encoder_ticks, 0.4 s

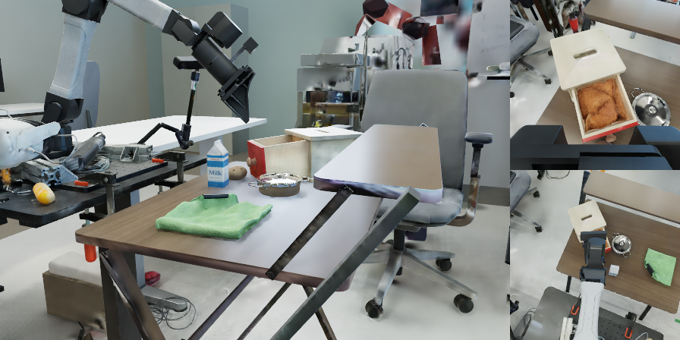R joints 19 108 79 -17 -6 -6, 452 170 148, 62 32 -71, 46 -89 0, 26. Camera 938 -738 250, -44 87 -22, 89 45 0
2264,3275,2949,1853,1979,1980,26

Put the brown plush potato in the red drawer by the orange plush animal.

2278,3225,2815,1985,2041,2031,41
